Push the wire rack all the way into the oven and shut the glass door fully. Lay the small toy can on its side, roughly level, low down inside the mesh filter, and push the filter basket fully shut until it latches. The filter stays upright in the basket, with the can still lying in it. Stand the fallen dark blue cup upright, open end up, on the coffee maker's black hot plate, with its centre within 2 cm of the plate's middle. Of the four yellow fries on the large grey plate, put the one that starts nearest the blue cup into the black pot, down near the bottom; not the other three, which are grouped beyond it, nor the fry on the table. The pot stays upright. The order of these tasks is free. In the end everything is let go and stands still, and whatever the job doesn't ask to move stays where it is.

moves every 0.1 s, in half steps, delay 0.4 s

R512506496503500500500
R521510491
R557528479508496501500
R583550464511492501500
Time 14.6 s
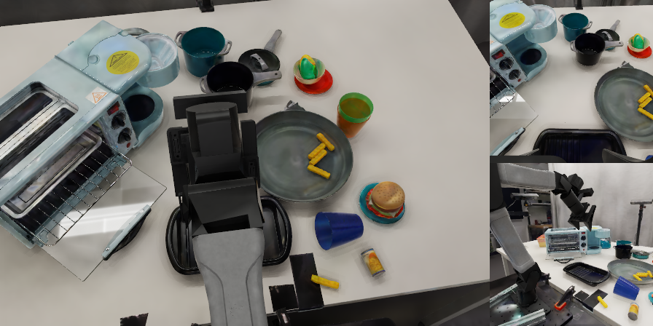C559 R491648336489566575599501514073

R612572452515488503495
R617574448521482504495
R615570452528474504493
R608566457531468501500
R602562459534462502495
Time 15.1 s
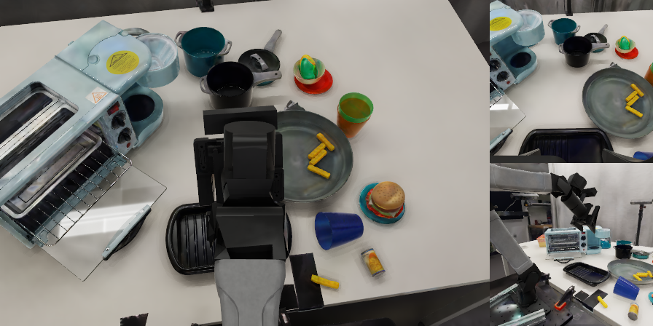C559 R503651332491561579599502510072

R601562461537460502500
R601566461537460502500
R598568457538462501500
R592562459537466499500
R595550463535472496500
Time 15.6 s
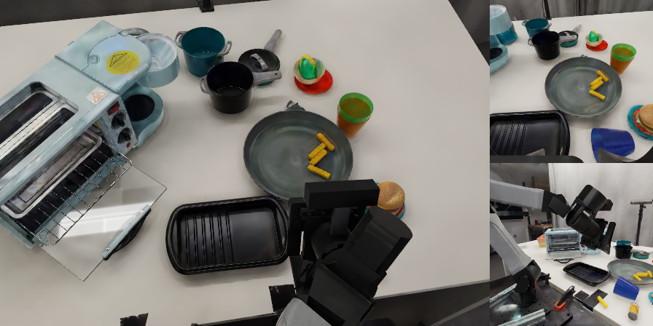C559 R534665320490549586600504509061

R587548466528478494500
R577556466522484496500
R551558471514488499500
R533556474511492501500
R511540484507494502500
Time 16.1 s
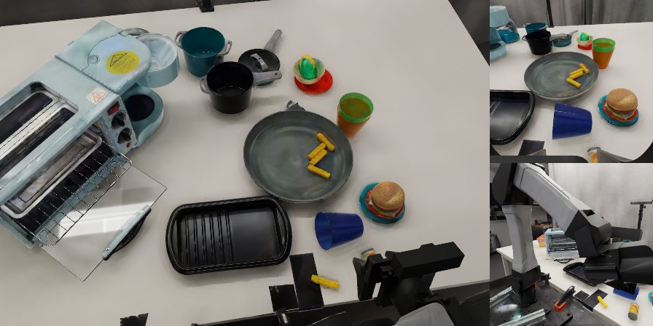C559 R564682309477534591597503523059

R498528491506496505500
R492514496505498506500
R493510498503500508500
R493508498503502508500
R493506498503502508500
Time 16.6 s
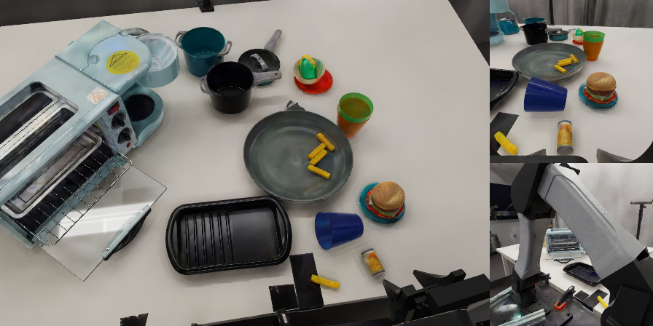C559 R574692305474531592596499528059

R493508498502502509500
R493508498502502509500
R493508498502502509500
R494506499502502506500
R494502499
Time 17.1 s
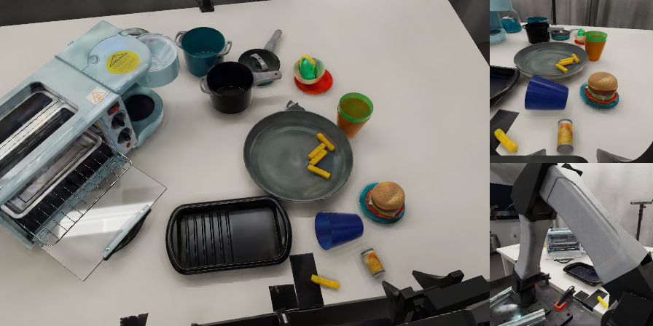C559 R574692305473530591596497529059

R496500501
R494502499
R494502499
R496502498
hold
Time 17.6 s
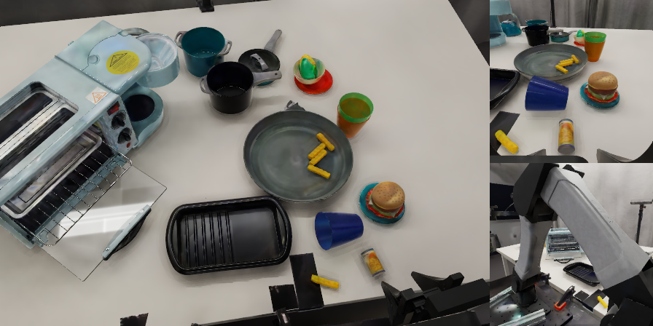C559 R574693305473528592596500528059

hold
hold
R498500504
R496502508
R490506523503504500500
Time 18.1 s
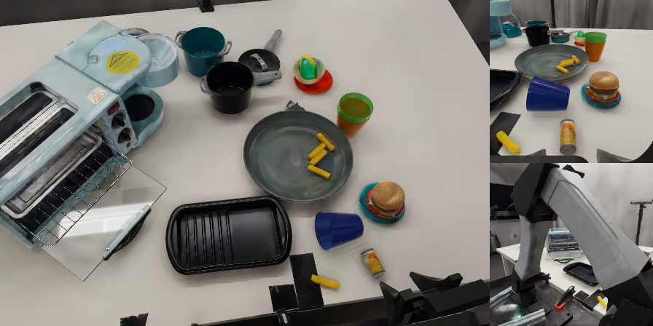C559 R573693305473528592596500528059

R488506537504506499500
R489506549505508496500
R498502560507508492500
R511506554507508490500
R520512545507508490500
R528516534507506490500
R526516528506504491500
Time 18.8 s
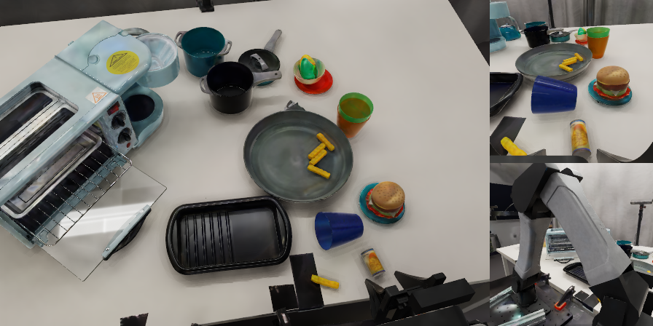C559 R567698308474527593597506525059

R521518521504502492500
R511522517
R503520513
R501514512
R500506510
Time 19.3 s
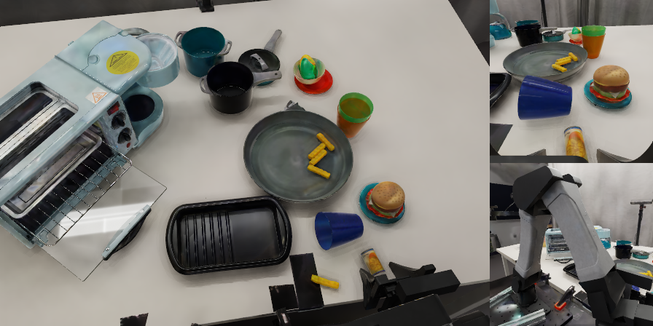C559 R568702313479526594598503521059

R500504510
R499504508
R496504508
R496504508
R498502507
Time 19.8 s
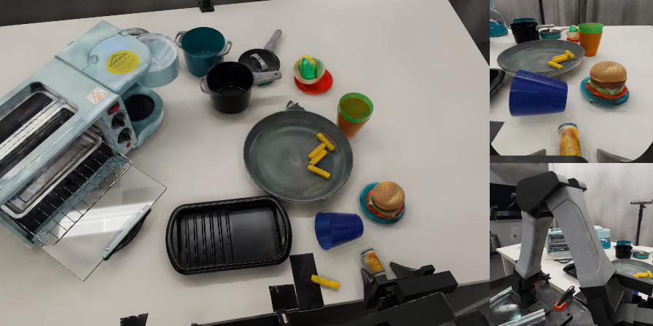C559 R569705314480525595598501520059

R500502503
hold
hold
hold
hold
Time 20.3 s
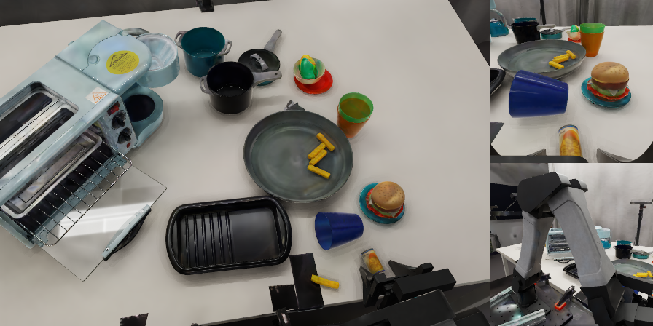C559 R569705315479525595598501521059

R503498500500500497460
R503500500500500497460
R501500502500500500470
R500500500500500500491
R500500500500500500493
R500500500500500500493
R500500500500500500493
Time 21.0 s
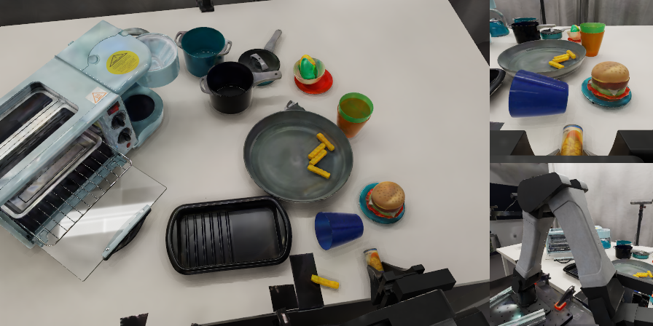C559 R569705315479525595598501521025

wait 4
R500492500
R500484500500500500504
R501454502500500500490
R505424504
R510380513500500497504
R513352520
R484356532500498497500
R454376542498496504500
R410412557494492509500
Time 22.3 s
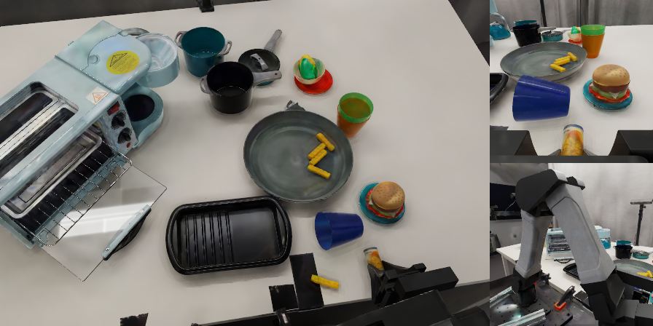C559 R569701315479525594598503521024

R388440568493492510500
R373456574494494509500
R378460578496496505500
R389452582500498500500
R394446586503500498500
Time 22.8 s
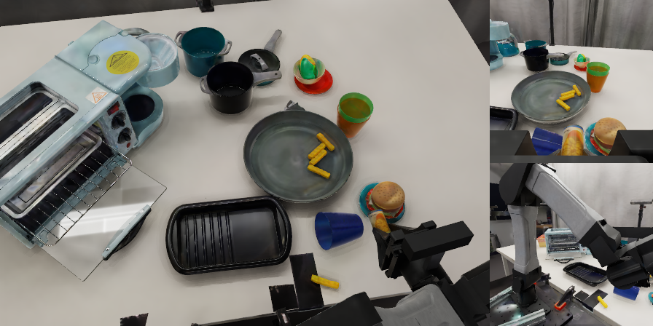C559 R562676325473524593596498528024

R396444587503502498500
R393448587504504499500
R394450586503504500500
R397444589504504499500
R401436594506504498500
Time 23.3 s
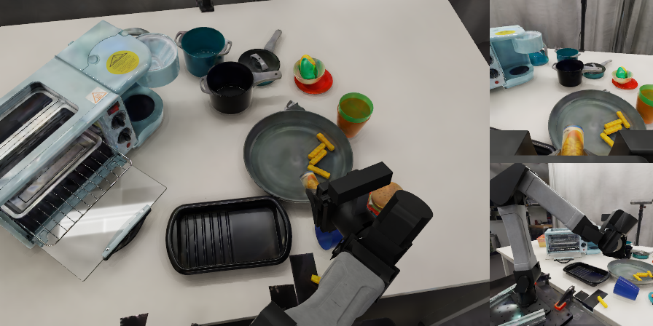C559 R532669342460525588591502541024

R401436601509504498500
R399446598506502501500
R397452596503502500500
R395452596503502500500
R393452594503500500500
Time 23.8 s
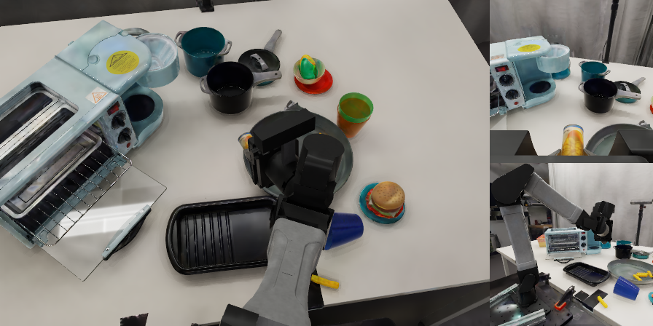C559 R504662359451525584587501550024

R394458591498500501500
R397466589496500501500
R422480590494500499500
R445490590493502500500
R485504595492504499500
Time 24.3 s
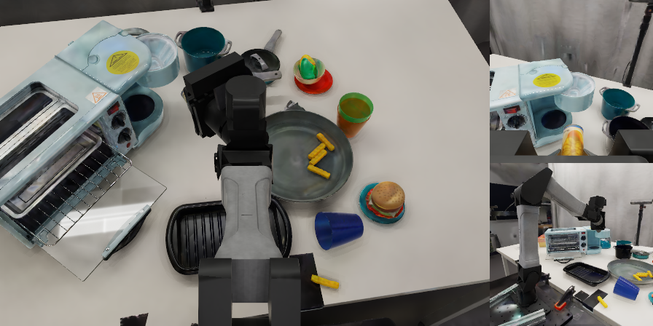C559 R477652378444522580582499557024

R513514599492506499500
R528520592490506497500
R538520582490506497500
R535518556492506499500
R527514535492504499500
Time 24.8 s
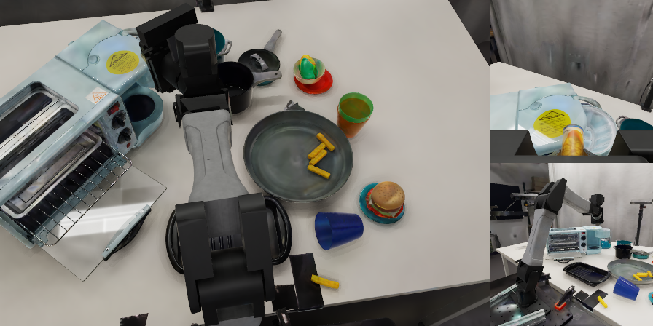C559 R459647401440520577579499562024

R517510512493500498500
R511504504
R510504500
R510504500
R511502501
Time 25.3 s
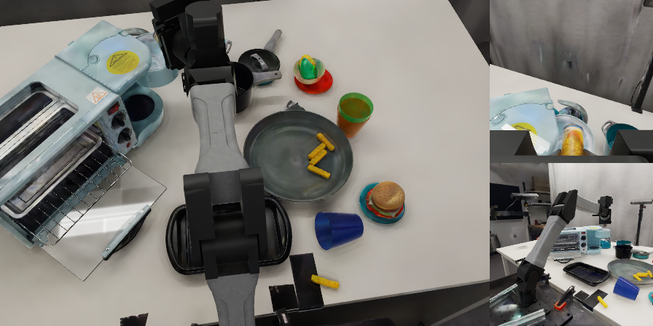C559 R463650413443522579581500559024

R511500501
R511500501
R511502501
R507506502
R501504502
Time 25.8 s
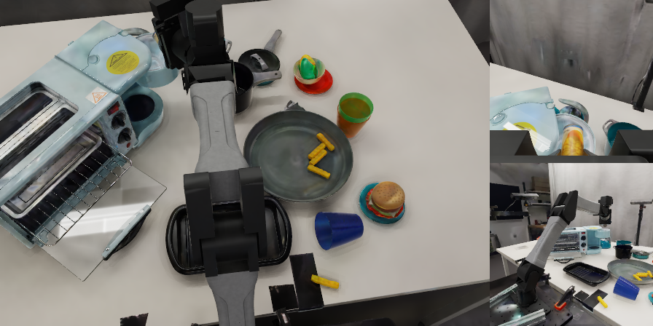C559 R463650413442523578581501559024

hold
hold
R497496500
R497496500
R497496500
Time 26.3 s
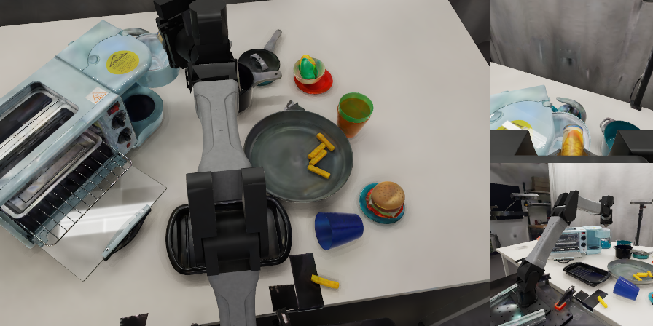C559 R465651413443524578581500559024

R497496500
R497496500
R497496500
R499496498
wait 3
R497500502
R493504508
R486512518
R482522529498502501500
R476540534
R472552532493504498500
R474556522492504499500
R481550517492504499500
R491538512494504499500
